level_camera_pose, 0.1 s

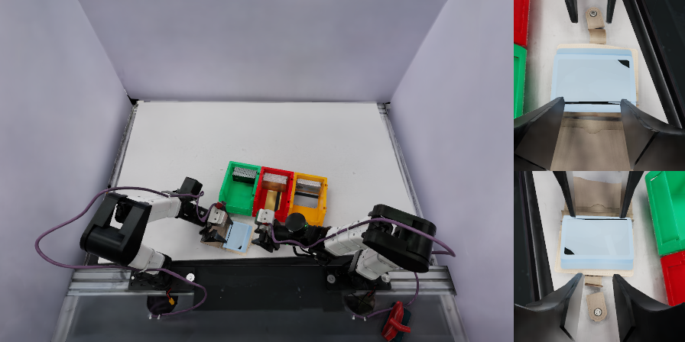R 2 906 296, -89 40 22, 24 0 97, 31. L -94 922 318, 86 45 -21, -24 -1 -97, 60. Camera 957, 0 86 52, 100 -1 0
R500726324411540522524500597031 L477731330586545479476499403060

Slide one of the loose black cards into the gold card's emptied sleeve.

R500726324411539522524500597026 L477731330586546479477499403059
